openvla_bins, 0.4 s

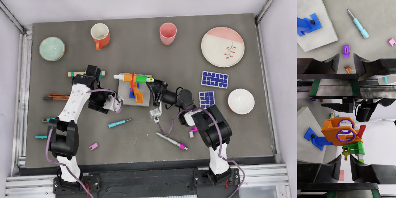R -5 -74 1377, -94 -32 8, 2 -29 -96, 29. L -201 22 1429, 41 39 83, -39 89 -23, 49. Camera 1441, 0 -26 -97

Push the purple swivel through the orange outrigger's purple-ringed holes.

140 130 128 128 128 128 86 128 128 128 128 128 128 148
